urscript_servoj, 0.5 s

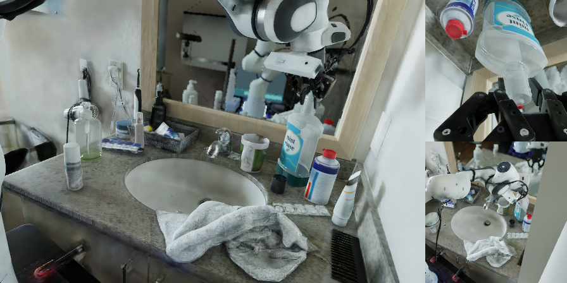R joints -6 18 -14 -99 8 146 -6, 723 -238 259, 45 -15 -88, 31 95 0, 38. Camera -52 -369 400, 81 45 -37, 52 -85 11
servoj([-0.0968, 0.3202, -0.2464, -1.7273, 0.1330, 2.5397, -0.1048])
rq_move(144)

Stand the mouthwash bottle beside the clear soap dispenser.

servoj([-0.0698, 0.1999, -0.2550, -1.4996, 0.0534, 2.1899, -0.0321])
rq_move(254)
